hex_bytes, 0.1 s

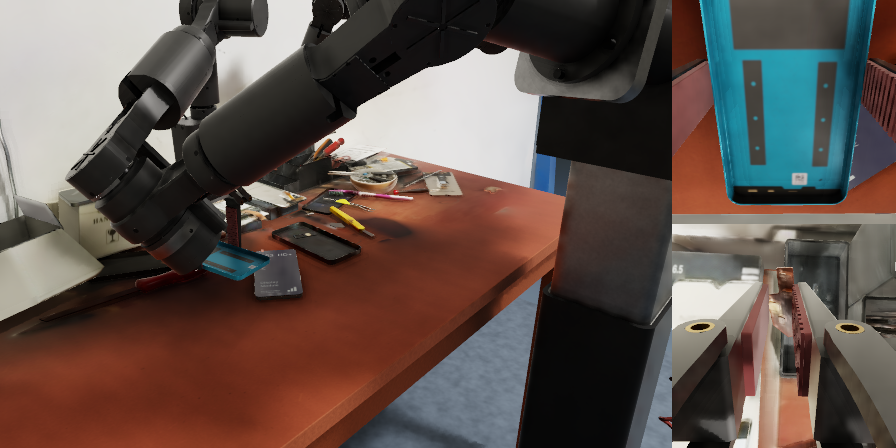R -145 395 1280, -36 88 30, 63 0 77, 13. L -187 418 849, 0 100 0, 56 0 83, 77. Camera 478, 0 40 92, 100 0 0

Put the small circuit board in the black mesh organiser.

7D182483B7F57FF817E33800800800800800800209
